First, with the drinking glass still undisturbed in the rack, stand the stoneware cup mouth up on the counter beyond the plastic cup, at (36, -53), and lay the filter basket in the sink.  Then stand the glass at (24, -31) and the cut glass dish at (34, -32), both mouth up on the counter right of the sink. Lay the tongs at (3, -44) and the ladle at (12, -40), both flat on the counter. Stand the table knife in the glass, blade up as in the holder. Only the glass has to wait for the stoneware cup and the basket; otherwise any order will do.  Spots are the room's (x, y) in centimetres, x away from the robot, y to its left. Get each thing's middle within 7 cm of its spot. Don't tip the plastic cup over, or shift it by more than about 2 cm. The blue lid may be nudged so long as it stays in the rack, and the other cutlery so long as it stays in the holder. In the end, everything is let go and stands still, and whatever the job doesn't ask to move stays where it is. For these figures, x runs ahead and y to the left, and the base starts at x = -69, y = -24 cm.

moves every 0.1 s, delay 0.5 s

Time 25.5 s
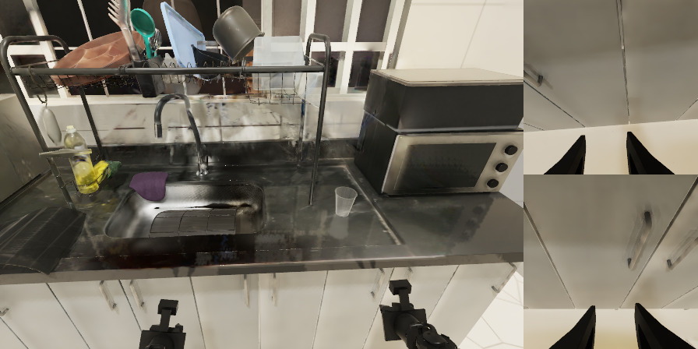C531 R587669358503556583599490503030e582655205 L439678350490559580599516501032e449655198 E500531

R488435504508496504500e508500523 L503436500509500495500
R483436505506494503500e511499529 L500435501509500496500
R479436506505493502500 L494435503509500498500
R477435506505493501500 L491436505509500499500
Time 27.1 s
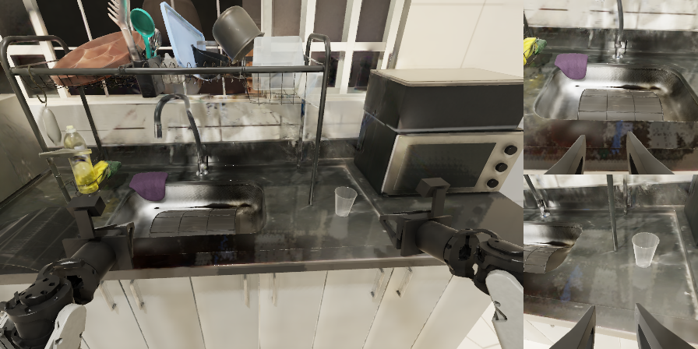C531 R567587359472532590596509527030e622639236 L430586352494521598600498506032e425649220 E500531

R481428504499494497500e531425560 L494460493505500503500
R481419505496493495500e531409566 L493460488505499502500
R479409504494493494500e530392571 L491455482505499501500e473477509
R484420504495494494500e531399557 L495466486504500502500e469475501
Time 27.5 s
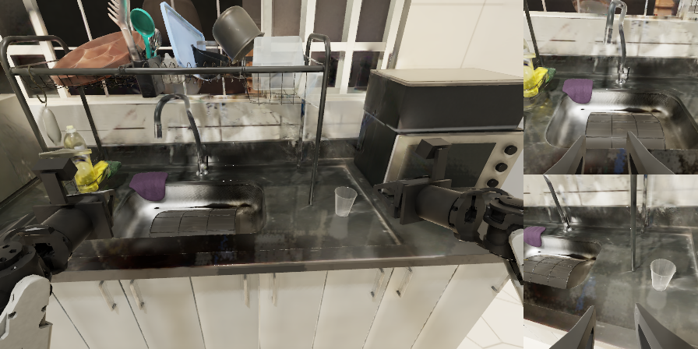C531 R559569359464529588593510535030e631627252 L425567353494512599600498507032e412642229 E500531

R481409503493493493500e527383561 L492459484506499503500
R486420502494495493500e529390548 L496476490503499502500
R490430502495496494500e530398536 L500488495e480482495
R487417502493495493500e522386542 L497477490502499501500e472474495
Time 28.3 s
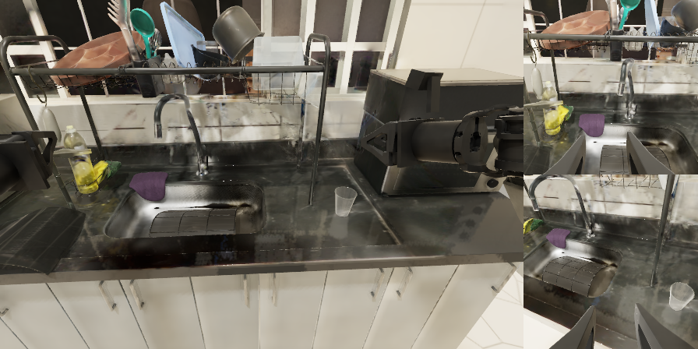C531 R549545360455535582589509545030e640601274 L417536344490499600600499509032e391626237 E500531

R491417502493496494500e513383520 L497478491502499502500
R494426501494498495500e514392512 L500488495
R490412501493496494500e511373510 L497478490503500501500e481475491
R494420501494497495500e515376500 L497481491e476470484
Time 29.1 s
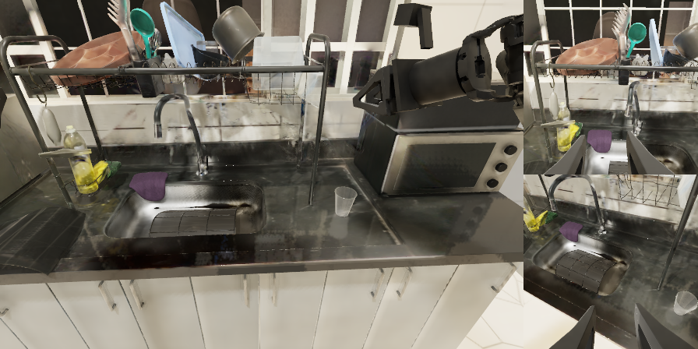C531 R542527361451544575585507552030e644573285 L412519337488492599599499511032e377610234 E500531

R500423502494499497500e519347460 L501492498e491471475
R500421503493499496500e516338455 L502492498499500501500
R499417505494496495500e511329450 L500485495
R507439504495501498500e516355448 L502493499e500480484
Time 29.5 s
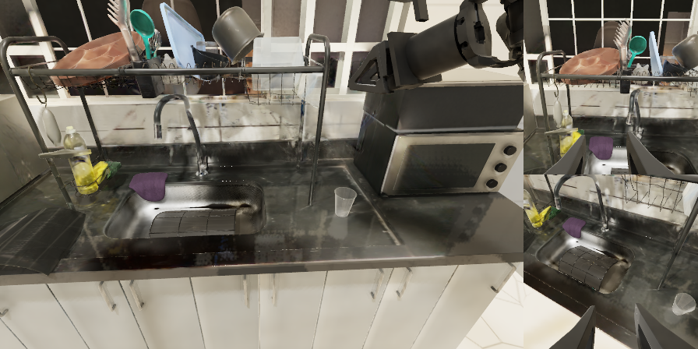C531 R539520362450548572584505554030e645559287 L410512333487488598599500513032e370602228 E500531

R507436505493501497500e511357450 L501493499e500479479
R510441506493501498500e511365452 L502498500
R509434507495499497500e506365454 L502498500
R511444506494502498500e507380457 L501495499
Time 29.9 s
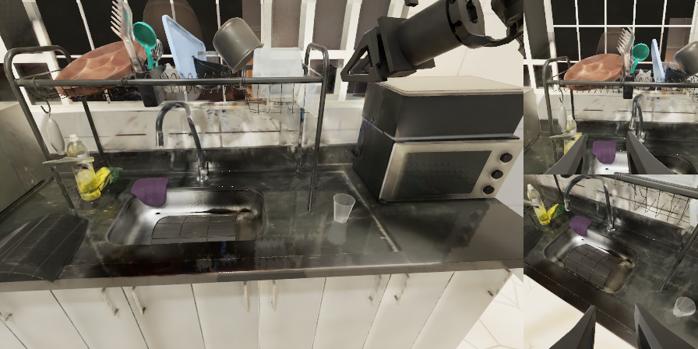C530 R536519364449551569582504558030e649548289 L411517334486487598599500514032e371604223 E500531

R509443508494499497500e502381461 L502495499e510481475
R511449507494502498500e503392465 L502498500e512478470
R508442507495500498500e499392469 L502500501e515478471
R508452505495502499500e500408474 L502497500e518481475
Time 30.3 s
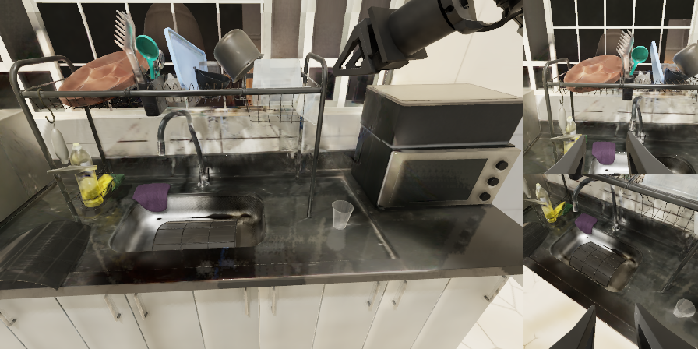C531 R530515360449555566580503559030e646534282 L407521332488487598599500513032e368605216 E500531

R507461505495502499500e500423481 L501497499e520482473
R503460505495501498500e497428487 Le520481470
R499457504496500498500e494432492 L501502500e521480469
R496456502497500498500e493439497 L501502500e522480469
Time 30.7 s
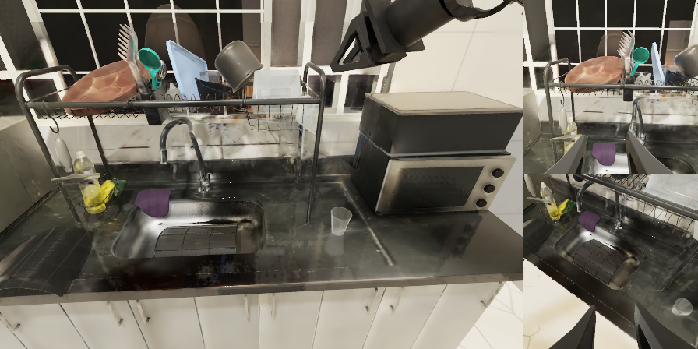C530 R531517359448558562578504562030e649526278 L409531328486486598599500514032e374611205 E500531

R495460501498501498500 L500502499e523479468
R495468500498501498500e497460505 L500503499e523478468
R499479501e501473509 L500504499e523477468
R500483502e502482508 L501503499e518483476
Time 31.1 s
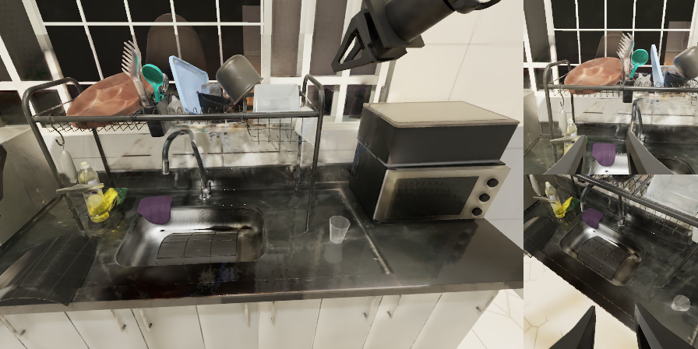C531 R529512365447563557576506564030e647509280 L408534331484487598599500516032e378610202 E500531

R500488503498502500500e500485505 L499502499e514489483
R501489502497501500500 L500503499
R501487502 L500503499e506491488
R501487503499501499500 L500505500e502495492
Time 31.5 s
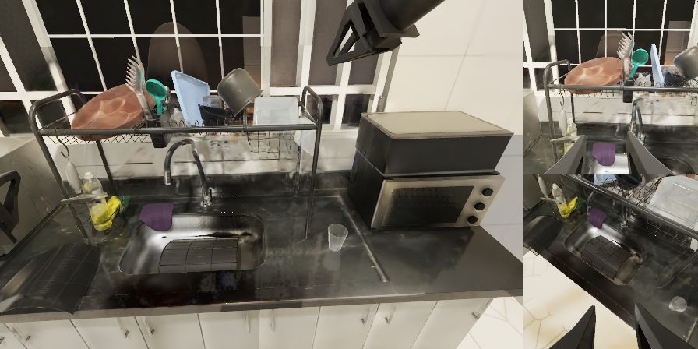C531 R530512359447565555575505565030e647504271 L411546327486487598599500514032e383616192 E500531

R500482502e497485500 L500506500e504491489
R499484501e497492500 L500504500e502499496
R499492501 Le501504501
R502500502 L501502500e497503501
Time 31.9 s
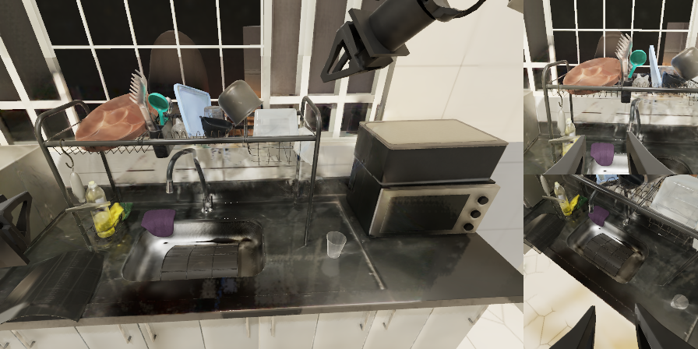C531 R526521364447567552575507566030e644509279 L408556328485486598599500515032e387622188 E500531

R503498502 L500502500e497502501
R502495502e499502499 Le496502502
R501493501e499502499 Le496502502
R501497501 Le495502503
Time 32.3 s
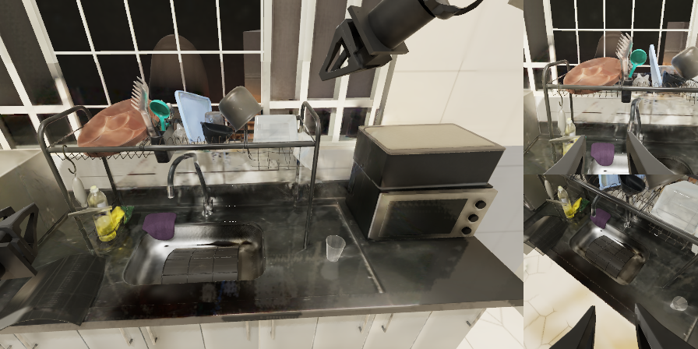C531 R531523362448567554576506565030e648512276 L414564330487486598599500513032e391626187 E500531

R503500502 Le495502503
R501498501 Le495502503
R500496501e499503500 Le495502504
R500495500e499503500 Le495502504
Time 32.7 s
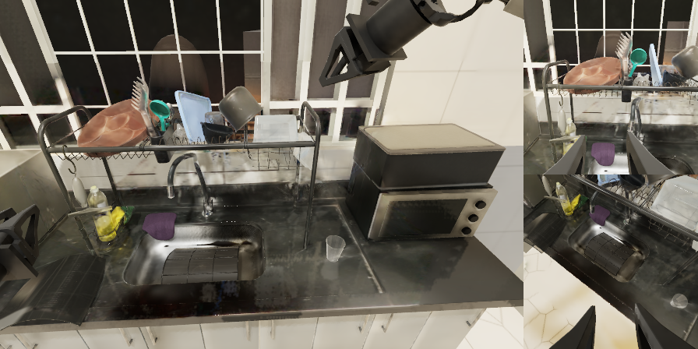C531 R531524362448567553576507565030e648512276 L414565330487486598599501513032e392627187 E500531

Le495502504
R501503501 Le495502504
Le495502504
R500497499 Le495501504
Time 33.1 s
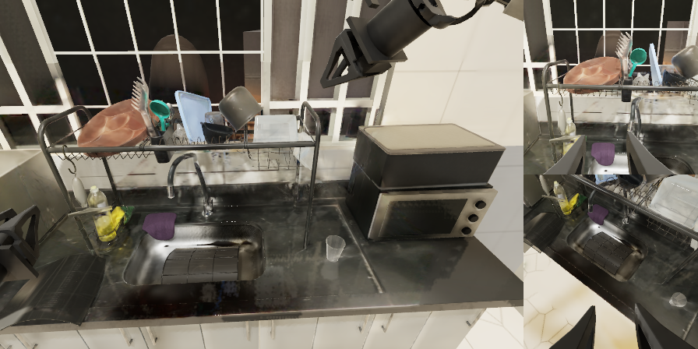C531 R532526363449568553576507564030e648512276 L414565330487486598599501513032e392627187 E500531

R500497499 Le494501504
R500497500e499503500 Le495501504
B505500500
B510500500
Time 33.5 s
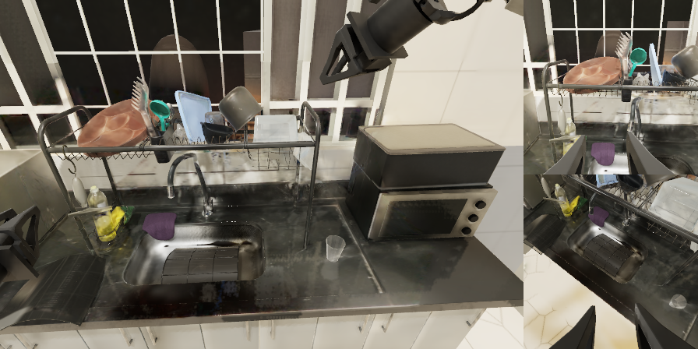C531 R532525363449567554576506564030e648512276 L414565330487486598599501513032e392627187 E500531

R501502500 B515499500
B518499500
R500497500 B519499500
R499497499 B519499500
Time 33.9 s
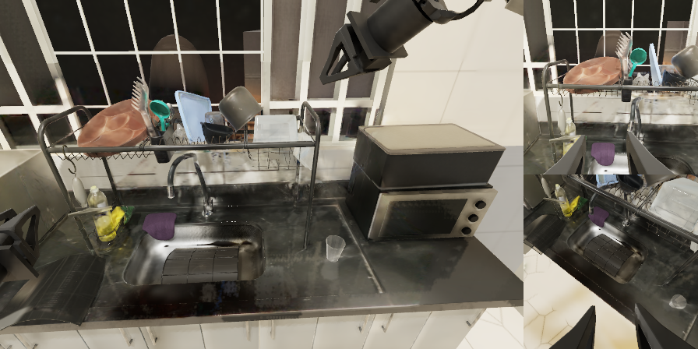C531 R532523363448567554576506565030e648512276 L414565330487486598599501513032e392627187 E500531

R499497499 B519498500
R500497500 B519498500
R500497500 B519498500
R499498500 B520498500
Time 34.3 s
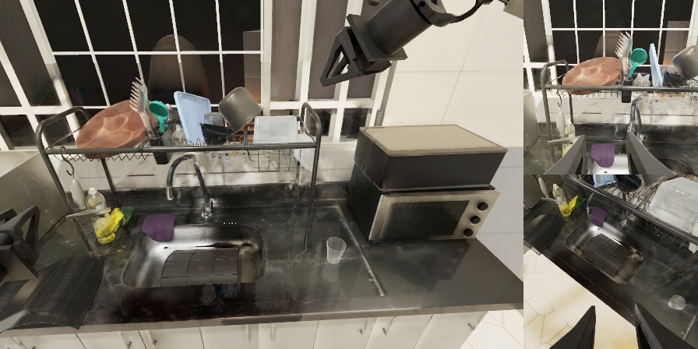C531 R527524364449567554576506564030e643510277 L408564331487486598599501513032e386625188 E500531

B520497500
B520497500
B520497500
B519497500
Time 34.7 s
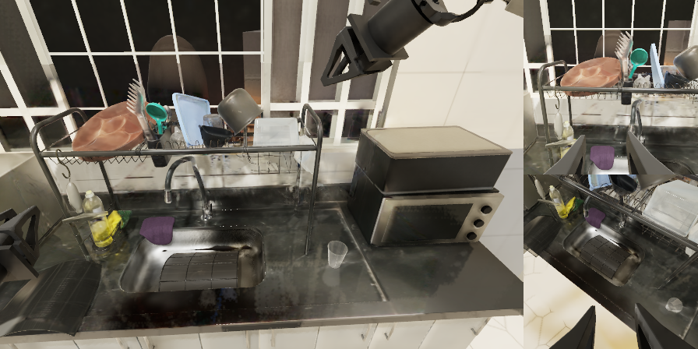C530 R531520362450568554577506563030e646507273 L412561331488486598599501512032e388622187 E500531

B519498500
R500498499 B519498500
R500498499 B519498500
R500498500e501502502 B520498500
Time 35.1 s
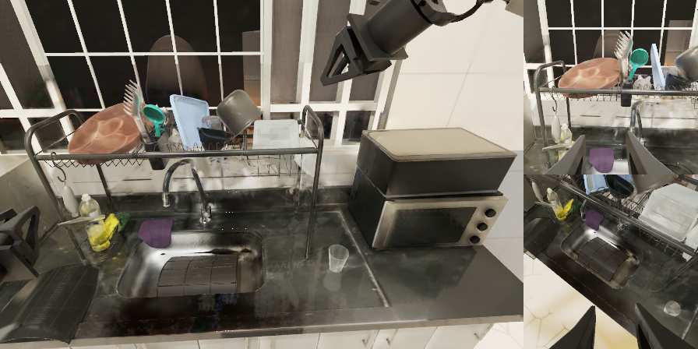C531 R528524366449567554576506564030e644510279 L409564333487486598599501513032e388626189 E500531

Re501503502 B520497500
B520497500
B519497500
B519497500
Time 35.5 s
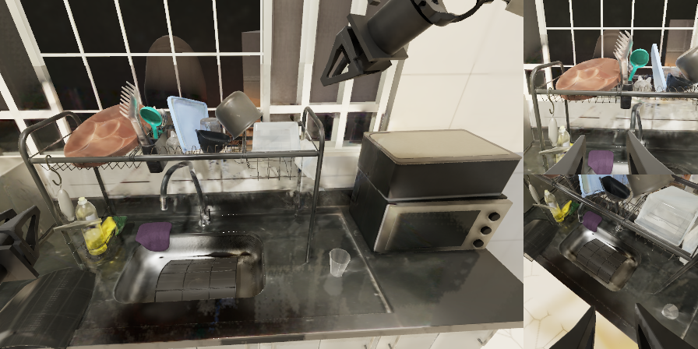C531 R528523362449567554576506564030e644509275 L410563329487486598599501513032e388625185 E500531

B519498500
R500498500 B519498500
R500498500 B520498500
R500497500 B520497500
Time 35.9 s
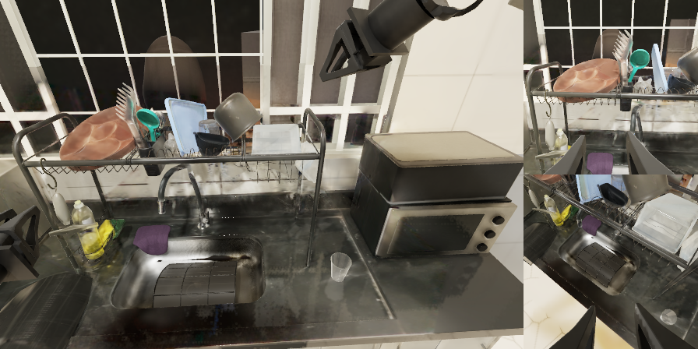C531 R528519364448567554575506565030e645507277 L410561331486486598599501514032e389623187 E500531

R500498500 B520497500
R500498500 B520497500
R500497499 B519497500
R500497500 B519498500
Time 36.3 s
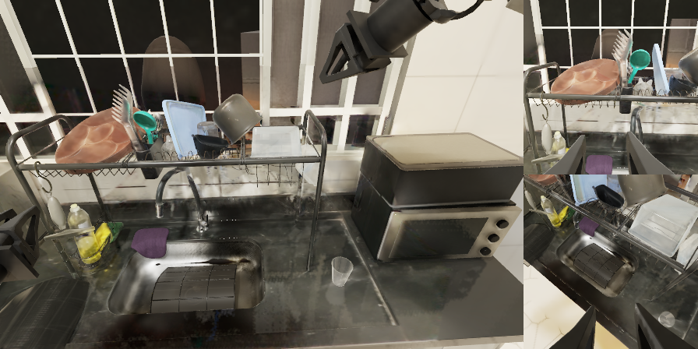C531 R528522363448567553575506565030e645509277 L410563329486486598599501514032e390625185 E500531

R500497500e501502502 B519498500
R500498499e501502502 B519498500
R499498499 B520497500
R501502501 B520497500
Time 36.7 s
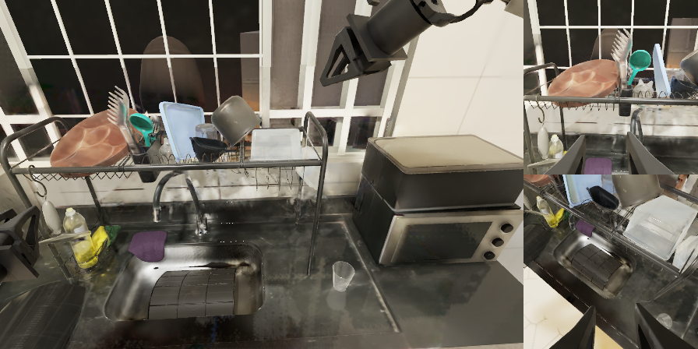C531 R527519364449567553576507565030e644504277 L409559330486486598599501514032e389620186 E500531

B520497500
R500497500 B519497500
R499497499 B519498500
R500497499 B519498500
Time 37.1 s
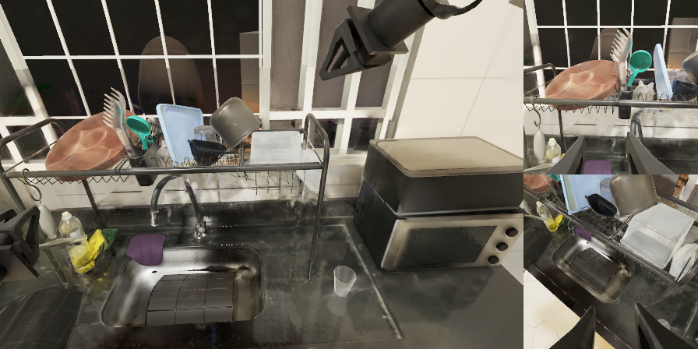C530 R529519364449567554576506565030e645507277 L411561332487486598599501513032e389623188 E500531

R500498500 B519498500
Re500502502 B520497500
Re500502502 B520497500
R500498500e501503502 B520497500
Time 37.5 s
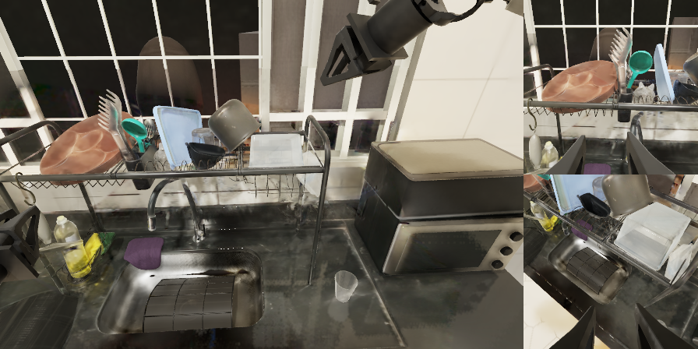C531 R525522367449567553576506565030e642508279 L407562333487486598599501514032e386624189 E500531

R500498500e501503502 B519497500
R499498499 B519498500
B519498500
B519498500
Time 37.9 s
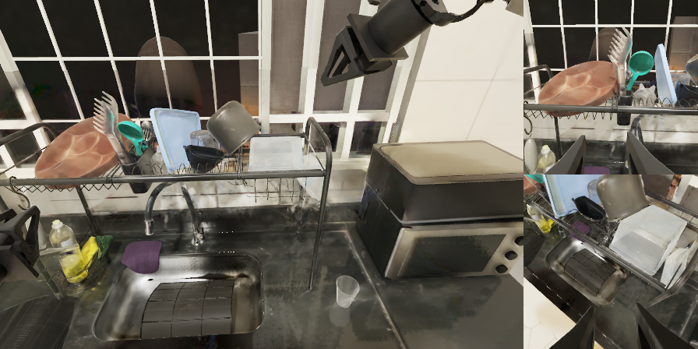C531 R529523363449567554576506564030e644509275 L410563330487486598599501513032e388625186 E500531

R500497500 B520497500
R500497500 B520497500
R500498500 B520497500
B519497500
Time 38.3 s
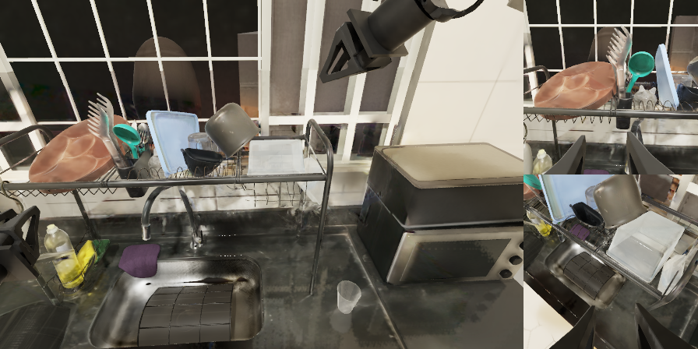C531 R527526363449567554576506565030e644513276 L409568330487486598599501513032e388629187 E500531

B519498500
B519498500
B519498500
B520498500
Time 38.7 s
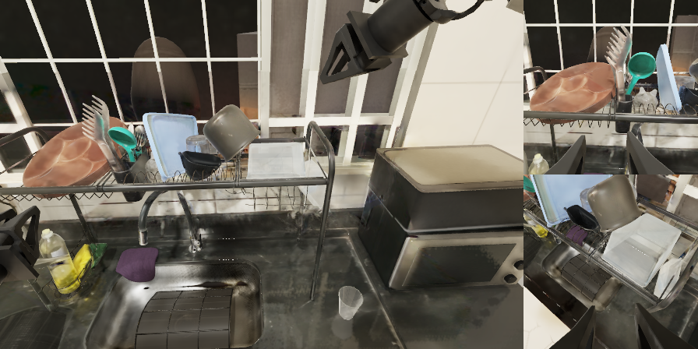C531 R528519366449567554576506565030e645506278 L410561333487486598599501513032e389622189 E500531

B520497500
B520497500
B520497500
B519497500
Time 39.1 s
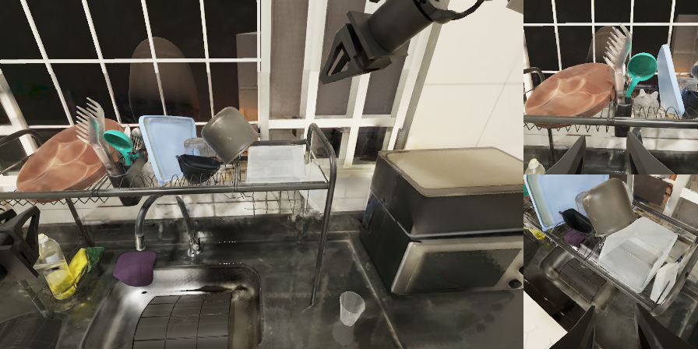C532 R528521366448567553575506566030e646508281 L410562331485486598599501515032e392624187 E500531

B519498500
R500498500 B519498500
B519498500
B520497500
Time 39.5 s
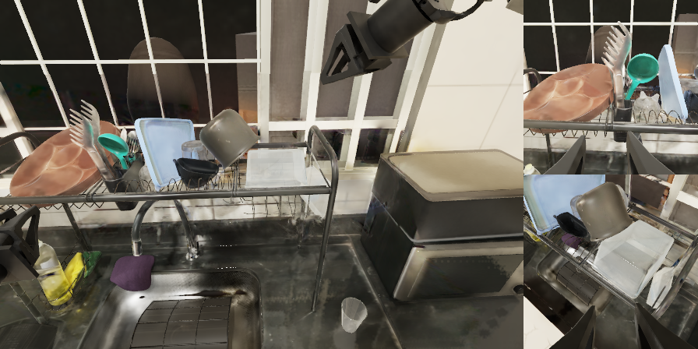C531 R527518361450567554577506564030e642504272 L409559330489486598599501512032e385620186 E500531

B520497500
B520497500
B519497500
B519498500
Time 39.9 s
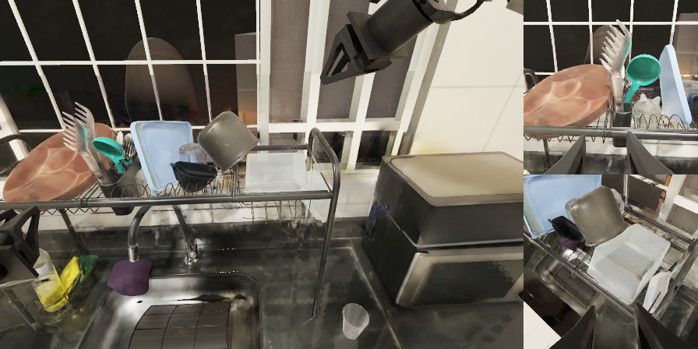C530 R528523362449567554576506564030e644509274 L410564330487486598599501513032e388625186 E500531

B519498500
R500498500 B519498500
B515498500
B510498500
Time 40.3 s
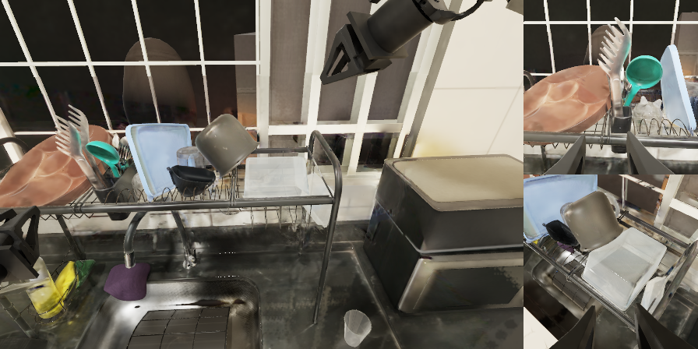C531 R527521365448567553576506565030e644508278 L410562331486486598599501514032e389624187 E500531

R499498500 B505498500
R499498499
R500498500
R500497500 E500589
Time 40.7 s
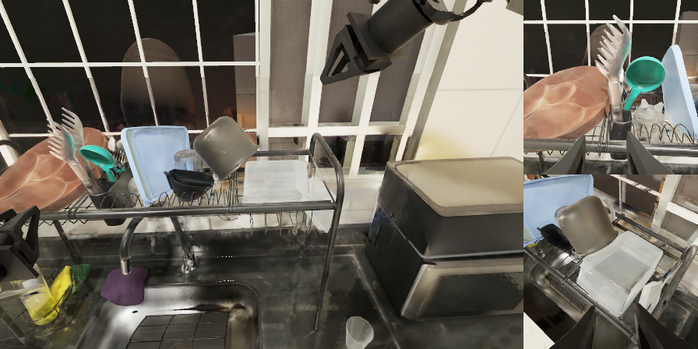C531 R526522363449567554576506565030e642508275 L408562330487486598599501513032e386624185 E500531

R500497500 E500589
R499497499 E500543
R499498500
hold
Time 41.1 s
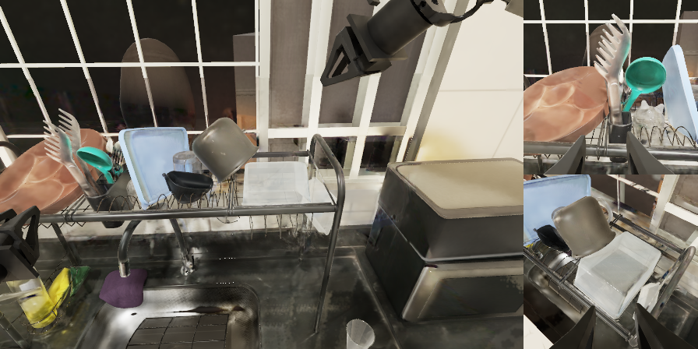C531 R526522362449567553576506564030e642508274 L408562329487486598599501513032e386624185 E500531

hold
hold
R500498500
R497500507500497502500
